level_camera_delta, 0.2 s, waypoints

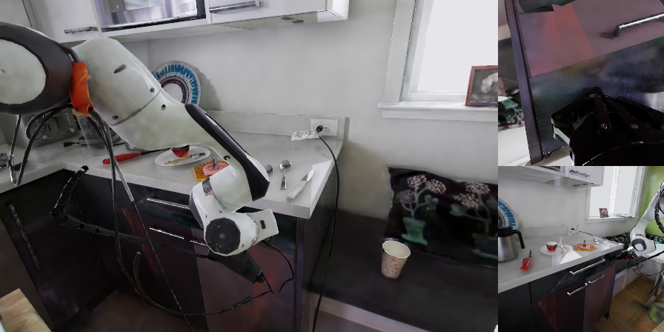R -7 511 696, 18 55 81, -84 -34 42, 1. Camera 399, -2 39 92, 100 6 0

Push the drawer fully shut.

R501504509502499500499
